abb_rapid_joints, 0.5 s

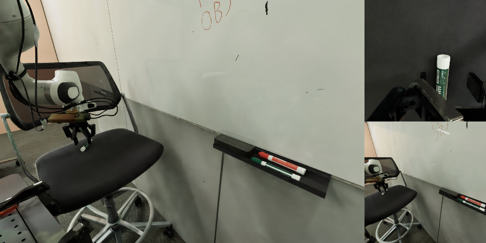R joints 46 49 -1 -104 4 153 -1, 442 447 -90, -2 2 -100, -68 74 3, 59. Camera 169 -375 306, 75 55 -38, 59 -81 -1
MoveAbsJ [46.3,48.9,-1.5,-103.9,4.2,152.8,-1.3], vmax, fine, tool0;
g_MoveTo 59.5;

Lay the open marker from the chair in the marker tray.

MoveAbsJ [47.8,52.5,-2.8,-101.6,3.5,153.9,0.1], vmax, fine, tool0;
g_MoveTo 58.8;
